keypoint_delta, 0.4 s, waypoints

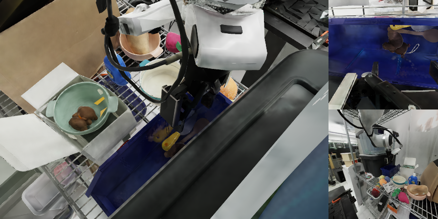R 45 365 170, -9 97 -24, 70 23 67, 73. Camera 546, -1 89 45, 100 1 0

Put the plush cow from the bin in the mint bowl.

R494502496502499501496499494
